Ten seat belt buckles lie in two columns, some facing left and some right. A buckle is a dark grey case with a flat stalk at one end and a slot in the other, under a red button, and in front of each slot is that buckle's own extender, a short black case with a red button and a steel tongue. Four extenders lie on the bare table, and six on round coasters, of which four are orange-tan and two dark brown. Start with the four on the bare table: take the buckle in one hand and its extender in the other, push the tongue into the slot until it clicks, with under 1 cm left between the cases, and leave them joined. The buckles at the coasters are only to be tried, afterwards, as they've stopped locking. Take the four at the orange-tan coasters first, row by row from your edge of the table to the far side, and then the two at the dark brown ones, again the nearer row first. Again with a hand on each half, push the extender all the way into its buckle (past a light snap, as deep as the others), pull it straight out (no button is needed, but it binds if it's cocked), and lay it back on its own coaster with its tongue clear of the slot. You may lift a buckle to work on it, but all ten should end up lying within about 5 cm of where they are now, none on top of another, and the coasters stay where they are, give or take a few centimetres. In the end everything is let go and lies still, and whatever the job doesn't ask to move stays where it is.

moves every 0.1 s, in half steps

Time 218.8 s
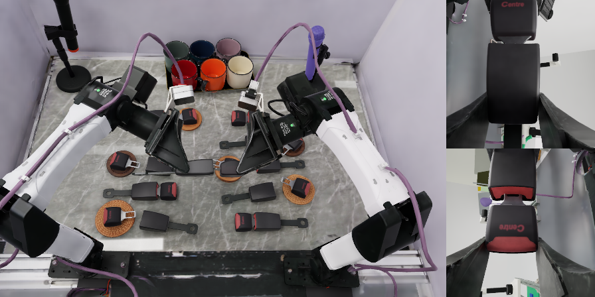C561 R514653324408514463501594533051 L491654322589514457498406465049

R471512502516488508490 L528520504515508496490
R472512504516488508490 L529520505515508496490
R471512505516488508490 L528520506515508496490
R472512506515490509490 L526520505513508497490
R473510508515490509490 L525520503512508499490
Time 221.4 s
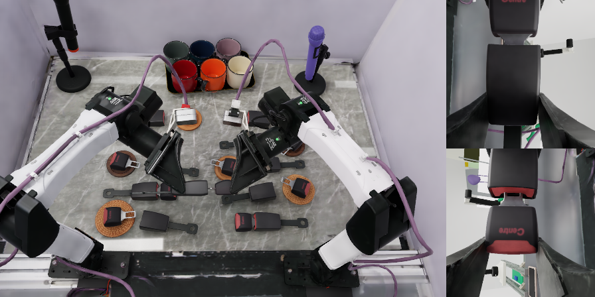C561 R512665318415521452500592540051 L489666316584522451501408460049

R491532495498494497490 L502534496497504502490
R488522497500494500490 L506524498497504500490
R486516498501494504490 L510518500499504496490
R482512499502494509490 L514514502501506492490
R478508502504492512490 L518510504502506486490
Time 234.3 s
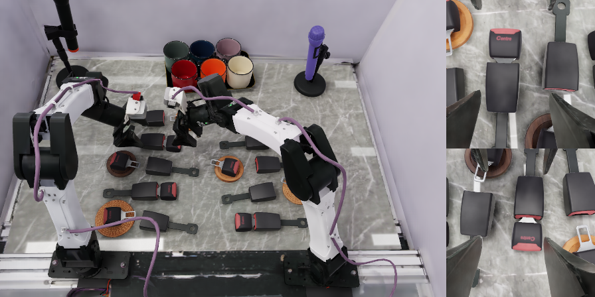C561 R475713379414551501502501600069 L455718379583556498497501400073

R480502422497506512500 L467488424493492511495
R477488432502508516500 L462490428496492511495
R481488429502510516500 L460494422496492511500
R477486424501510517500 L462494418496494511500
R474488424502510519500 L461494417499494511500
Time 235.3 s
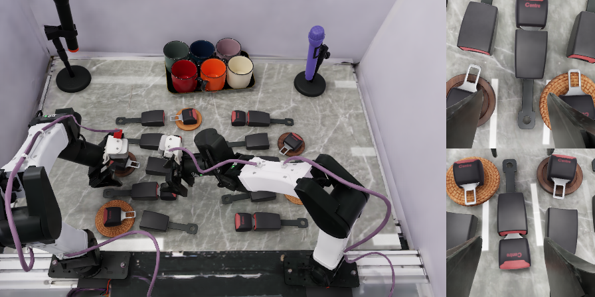C561 R469714344408539504504501600069 L442717348575566503508496400070

R481504426502514519500 L464514411496500511500
R481504429502514519500 L466516410496500511500
R481508436502514519500 L468516416496502511500
R482510451502514519500 L471518426496502508500
R486512463501514517500 L477516437495504506500
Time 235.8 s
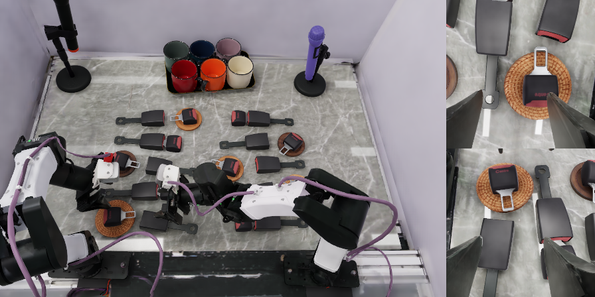C561 R467717328406532506506500600069 L436720333571570506513495401070

R488510474499514516500 L481514446495504506500
R491514482500514513500 L487512457496506505500
R495524486497512510500 L490510465496504505500
R497532490498510507500 L492508471495504504500
R499540493495510504500 L493508475494504502500
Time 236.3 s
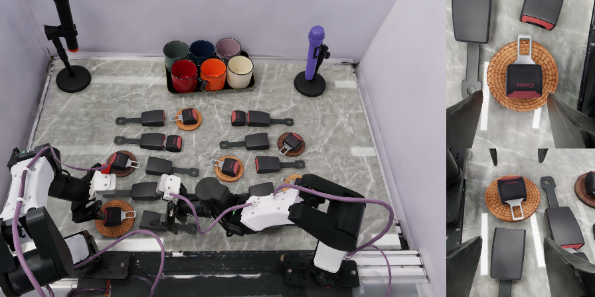C561 R465716323404525510509498600069 L434722327569573505513495401070

R499540493495508504500 L494508476494502502500
R498538491495508504500 L496508478
R498538491495508504500 L496508478
R499536493497506502500 L497504482
R502530496496506501500 L498502484
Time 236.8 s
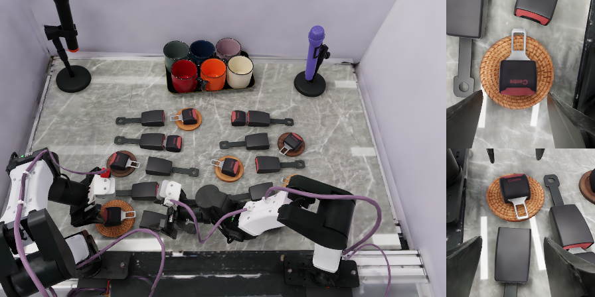C561 R464719322403522511511498599069 L433723325568573505514494401070

R504526499496506501500 L500500487
R506524501496506498500 L500500490
R504526499496504498500 L500500490
R504528499495504496500 L500500490
R504526499495504496500 L500502490
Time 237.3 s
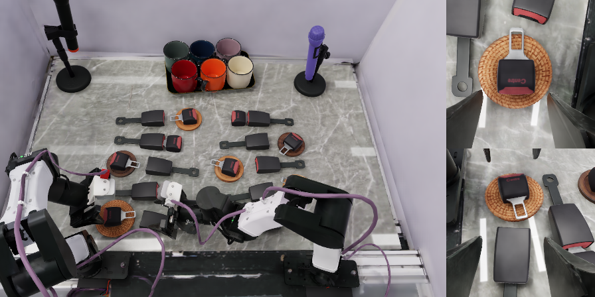C561 R465721322403522512512499599069 L433723324568573504513494401070

R504520499 L499502493
R502506499 L501502494
hold
hold
hold
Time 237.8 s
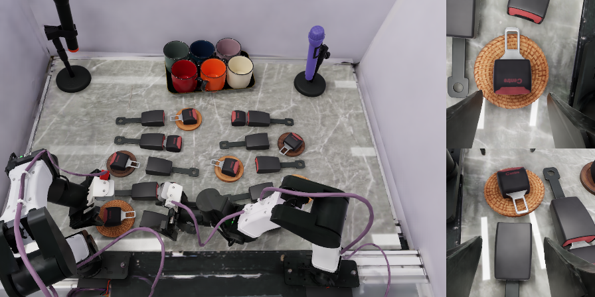C561 R465722322404523513514500599069 L433723324568573503512493401070

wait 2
R503518498 L498514501500498503500
R506536498 L496530501
R505552496 L494544502
R503556498 L490552510502498506500
R498542501 L489550516506498505500
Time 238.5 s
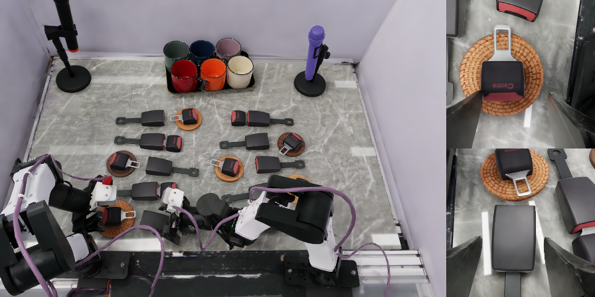C561 R466732321404526513514501599069 L434729321569573500512488401070

R494528502 L489548521508498507500
R494516502504500505500 L489540521509498505500
R494512502 L489532521509498505500
R494504502 L490522520509498505500
R495502504 L492516519509498505500
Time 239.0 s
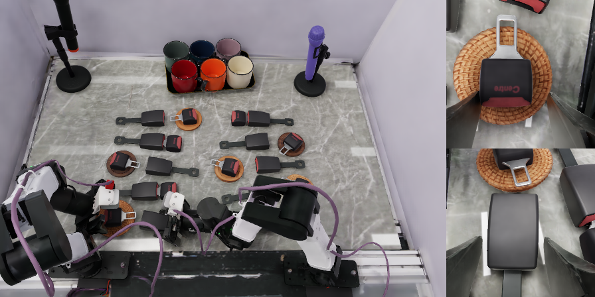C561 R466736321404525513514501599069 L433735322568573501512490401070

R495500504 L492510516506500505500
R495496504 L493506513505500504500
R495496504 L494504512
R497496502 L494502512
R497496502 L494502512505498504500
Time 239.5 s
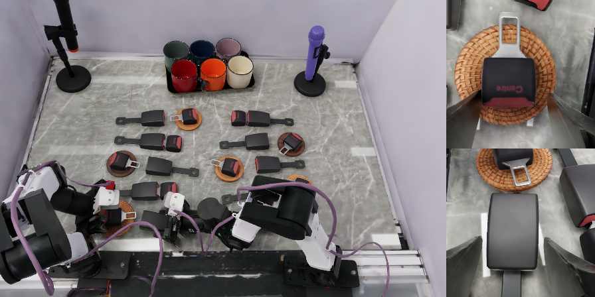C561 R466736321404524513514501599069 L433736322568574501512491401070

R497498502 L496502511
R497498502501500502460 L496500508504498502460
R497498502501500502460 L498500507501498502460
R497498502501498502460 L500498503500500500460
R497498502501498502460 L500498503500500500460
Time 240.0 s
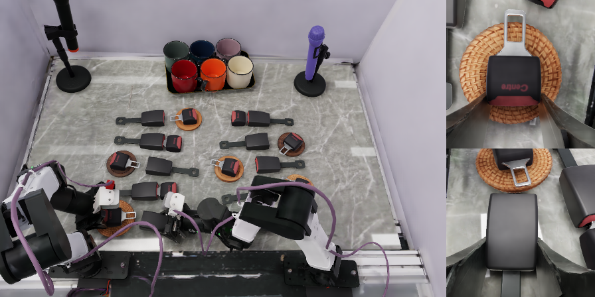C561 R466736321404524513514500599049 L432737323567574503512493401051

R497498502501498502460 L500498503500500500460
R497498500501498502460 L500498503500500500460
R485470504503498508490 L500488503
R475442510505500514490 L500476503
R475438510505500514490 L500474503
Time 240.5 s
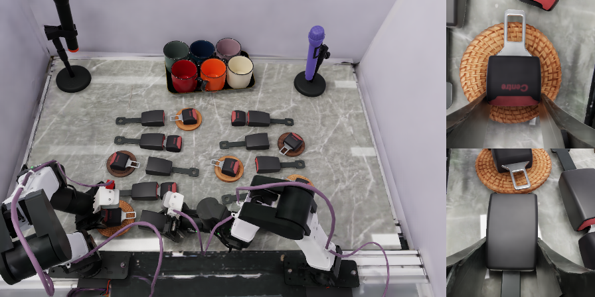C561 R465736322404523513514500599049 L432736323567574503513493401051

R479426506505500514490 L500464503
R488414504504500512490 L502458499
R495412506505496509490 L514460505
R498414507505494509490 L527466509
R504434512505488506490 L539480515496504498490
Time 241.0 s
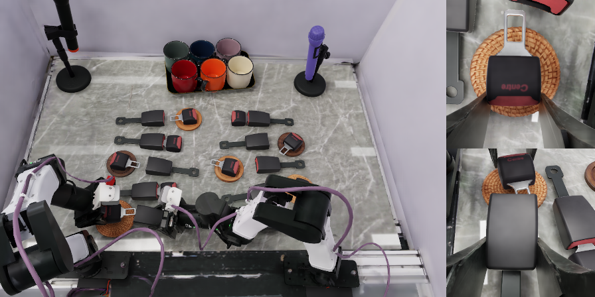C561 R463726322403519512512499599049 L434732324565576502511493401051

R509454518502486503490 L543490523
R514466527504484502490 L531494527
R515468526505482504490 L518492527504494495490
R512468521505480506490 L512490521504494492490
R509468518506478508490 L509490515504498492490
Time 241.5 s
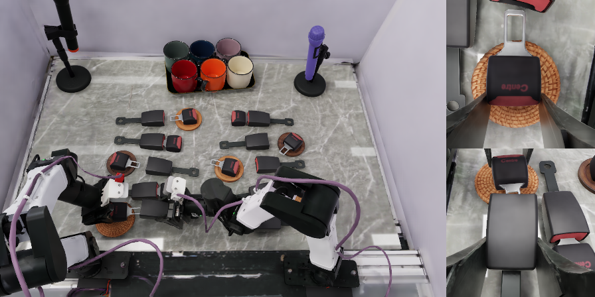C561 R467726327403522505505499600049 L437732326564577500511491401051

R504468512506478508490 L511490514504498492490
R503472508506480508490 L511488514504500492490
R503486498502484503490 L510488513505500494490
R507498492500490500490 L506490511504500495490
R507506492499494498490 L505494506
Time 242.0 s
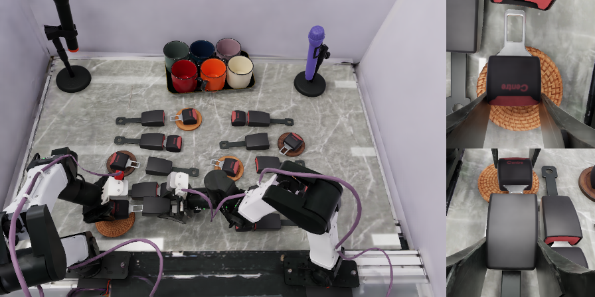C561 R468725329402520498497497600049 L438731327566575502511492401051

R508510494498496497490 L502498503
R511516494496496495490
R512518493496498495490
R514520492495498494490
R515522493495498494490
